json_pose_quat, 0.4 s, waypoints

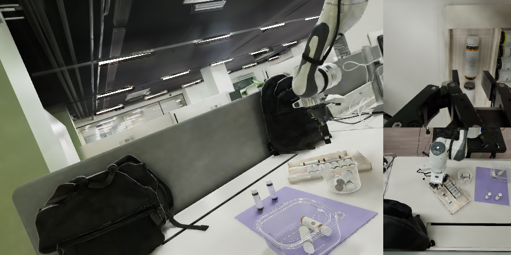R 583 -288 102, 2 -3 -100, -59 81 -4, 31. Camera 41 584 413, 89 -45 -5, -44 -82 -36
{"arm": {"position": [0.583, -0.288, 0.102], "rotation": [0.003, -0.308, 0.951, -0.018], "gripper": 0.031}}

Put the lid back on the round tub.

{"arm": {"position": [0.567, -0.123, 0.126], "rotation": [0.043, -0.222, 0.956, -0.186], "gripper": 0.027}}
